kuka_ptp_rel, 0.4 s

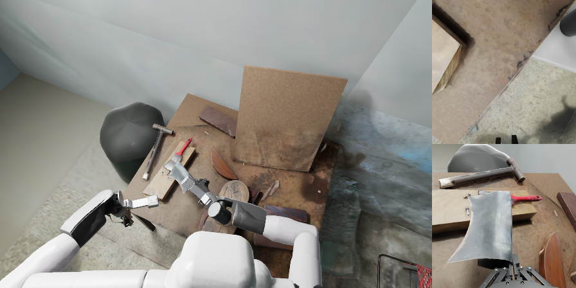R joints 44 20 -80 -102 53 43 -41, 439 120 146, 68 43 -59, 69 -64 34, 2. L joints -98 94 126 -117 -9 40 -57, 258 398 96, 0 0 -100, -94 -34 0, 15. Camera 18 25 1260, 49 1 -87, 7 -100 2

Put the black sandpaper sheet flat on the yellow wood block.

R: PTP_REL {A1 4.34, A2 -5.31, A3 -3.96, A4 7.22, A5 -2.96, A6 -2.69, A7 8.09}
R: GRIP(0.0)
L: GRIP(15.4)
